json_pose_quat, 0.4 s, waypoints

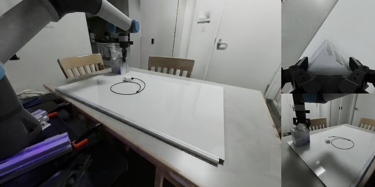R 783 293 113, 0 0 -100, -77 -64 0, 85. Camera 38 -443 296, 72 54 -44, 60 -80 -1
{"arm": {"position": [0.783, 0.293, 0.113], "rotation": [0.001, 0.906, -0.423, 0.000], "gripper": 0.085}}

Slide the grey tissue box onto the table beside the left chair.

{"arm": {"position": [0.724, 0.343, 0.117], "rotation": [0.000, 0.918, -0.396, 0.000]}}
